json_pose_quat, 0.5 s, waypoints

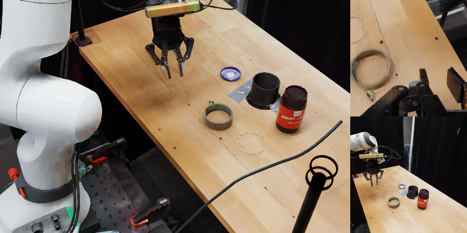R 404 188 142, -17 -66 -73, -96 29 -4, 30. Camera -93 -676 973, 35 61 -71, 87 -49 1
{"arm": {"position": [0.404, 0.188, 0.142], "rotation": [0.282, 0.547, -0.752, 0.234], "gripper": 0.030}}

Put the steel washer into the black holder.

{"arm": {"position": [0.247, 0.244, 0.095], "rotation": [0.278, 0.256, -0.922, 0.081], "gripper": 0.031}}
